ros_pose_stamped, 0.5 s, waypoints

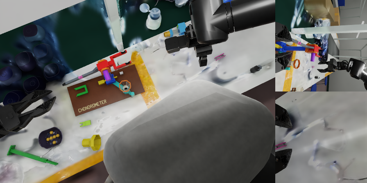R 339 -330 120, -8 -27 -96, 98 -21 -2, 47. L 355 283 243, 29 -94 -18, -96 -29 0, 22. Camera 145 34 873, 19 -7 -98, -34 -94 0
right_pose: {position: {x: 0.3394, y: -0.3298, z: 0.1202}, orientation: {x: 0.770, y: 0.622, z: -0.116, w: 0.081}}
right_gripper: {position: 0.0469}
left_pose: {position: {x: 0.3551, y: 0.2833, z: 0.2426}, orientation: {x: 0.616, y: -0.459, z: 0.515, w: 0.380}}
left_gripper: {position: 0.0220}

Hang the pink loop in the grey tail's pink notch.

right_pose: {position: {x: 0.3313, y: -0.4230, z: 0.0767}, orientation: {x: 0.650, y: 0.717, z: -0.168, w: 0.189}}
right_gripper: {position: 0.0471}
left_pose: {position: {x: 0.3549, y: 0.2832, z: 0.2427}, orientation: {x: 0.616, y: -0.460, z: 0.515, w: 0.380}}
left_gripper: {position: 0.0237}
